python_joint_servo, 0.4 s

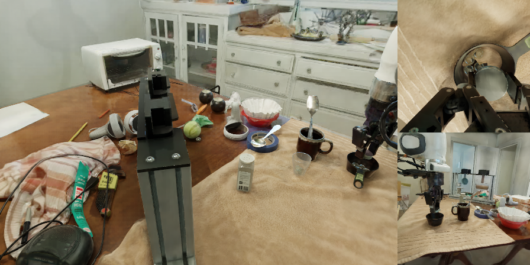R joints -20 -8 -19 -163 -8 155 9, 289 -218 73, 0 1 -100, 64 77 0, 43. Camera 391 529 499, 45 -73 -52, -86 -52 -1
arm.servo_j([-0.342, -0.144, -0.339, -2.841, -0.140, 2.701, 0.150])
arm.gripper.move(0.043)

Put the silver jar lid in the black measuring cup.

arm.servo_j([-0.331, -0.052, -0.351, -2.842, -0.088, 2.790, 0.076])
arm.gripper.move(0.003)
